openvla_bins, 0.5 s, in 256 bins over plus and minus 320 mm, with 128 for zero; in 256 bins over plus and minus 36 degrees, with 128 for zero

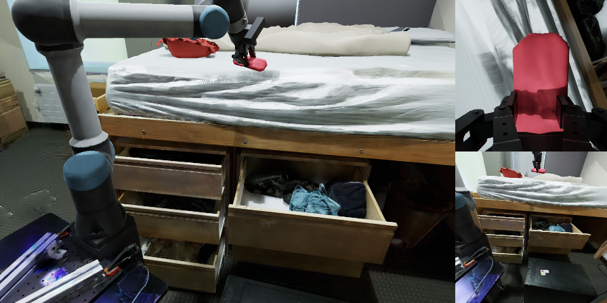R 82 -344 1017, 33 43 84, -49 84 -24, 36. Camera 1432, 0 -88 -48

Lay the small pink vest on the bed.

133 102 159 107 101 122 1
